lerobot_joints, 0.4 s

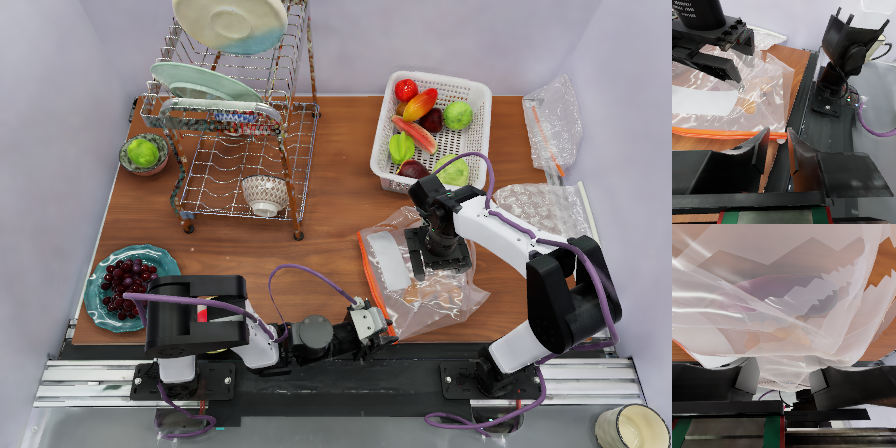R joints 25 88 55 -54 4 17, 208 -210 58, 7 -5 -100, 13 -99 6, 63. L joints -82 104 23 72 -10 -4, 85 -102 72, 31 -94 -17, -95 -32 4, 27. Camera -171 13 954, 49 -1 -87, 0 -100 1
{"right_j1.pos": 25.2, "right_j2.pos": 88.3, "right_j3.pos": 55.2, "right_j4.pos": -54.2, "right_j5.pos": 4.4, "right_j6.pos": 17.4, "right_grip.pos": 74, "left_j1.pos": -81.8, "left_j2.pos": 104.4, "left_j3.pos": 22.6, "left_j4.pos": 72.3, "left_j5.pos": -10.0, "left_j6.pos": -3.5, "left_grip.pos": 32}

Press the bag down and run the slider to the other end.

{"right_j1.pos": 25.1, "right_j2.pos": 89.3, "right_j3.pos": 54.7, "right_j4.pos": -52.9, "right_j5.pos": 3.6, "right_j6.pos": 17.4, "right_grip.pos": 74, "left_j1.pos": -81.8, "left_j2.pos": 106.5, "left_j3.pos": 26.9, "left_j4.pos": 66.6, "left_j5.pos": -9.5, "left_j6.pos": -3.4, "left_grip.pos": 33}
